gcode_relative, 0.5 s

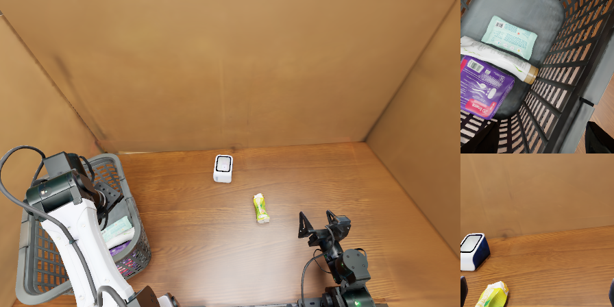R 245 -232 206, 100 9 -2, 9 -98 -18, 100. L 247 410 331, 35 25 -90, 82 -55 17, 58. Camera -40 59 851, 67 -2 -74, -5 -100 -2

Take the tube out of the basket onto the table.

T2 G91 G1 X-7.1 Y48.0 Z-37.5 A-7.6 B2.9 C23.2 S57.8
